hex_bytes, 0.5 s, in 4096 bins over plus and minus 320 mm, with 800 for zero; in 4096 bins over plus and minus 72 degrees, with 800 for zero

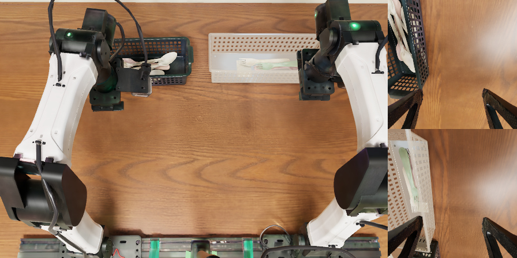R 276 711 359, 0 99 13, -1 13 -99, 69. L -183 714 334, 1 99 12, 5 12 -99, 70. Camera 888, 1 95 32, 100 -1 0

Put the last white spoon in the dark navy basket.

8008008008008008003AE8027F67F98127FF8023B6
